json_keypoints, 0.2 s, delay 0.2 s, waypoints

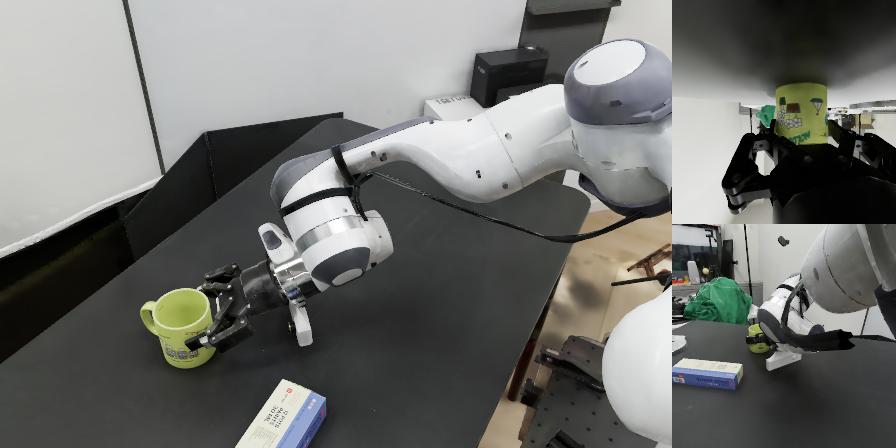R 672 -8 59, 64 67 -38, -72 69 1, 88. Camera 147 381 751, 42 -66 -63, -85 -53 0
{"arm": {"points": [594.8, -88.3, 103.8, 710.5, -45.3, 58.4, 633.0, 29.3, 59.1]}}

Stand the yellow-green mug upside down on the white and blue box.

{"arm": {"points": [598.3, -88.2, 100.8, 713.9, -44.9, 55.6, 636.4, 29.3, 55.9]}}
